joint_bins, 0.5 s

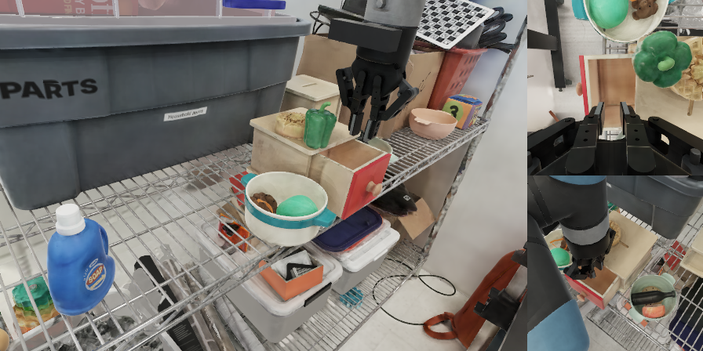R joints -201 -60 96 -126 -90 -114, 634 -105 146, 0 -1 -100, 100 5 0, 19. Camera 360 371 346, 62 -60 -51, -65 -75 9

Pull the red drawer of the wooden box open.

128 128 128 128 128 128 56
